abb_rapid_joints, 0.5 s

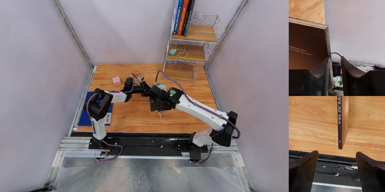R joints 56 86 83 -70 18 47, 196 -71 192, 44 8 -90, 13 -99 -3, 64. L joints -28 112 58 39 50 -77, 338 -44 155, 20 -97 -16, 1 -16 99, 15. Camera -114 11 864, 51 2 -86, 2 -100 -1
T_ROB_R: MoveAbsJ [56.3,86.0,83.0,-69.5,18.1,46.5], vmax, fine, tool0;
T_ROB_R: g_MoveTo 64.3;
T_ROB_L: MoveAbsJ [-27.6,112.2,57.5,39.2,49.8,-77.0], vmax, fine, tool0;
T_ROB_L: g_MoveTo 15.0;

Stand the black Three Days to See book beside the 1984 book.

T_ROB_R: MoveAbsJ [56.3,86.0,83.1,-69.6,19.3,46.7], vmax, fine, tool0;
T_ROB_R: g_MoveTo 62.2;
T_ROB_L: MoveAbsJ [-28.3,113.2,57.9,36.7,48.4,-76.4], vmax, fine, tool0;
T_ROB_L: g_MoveTo 15.5;
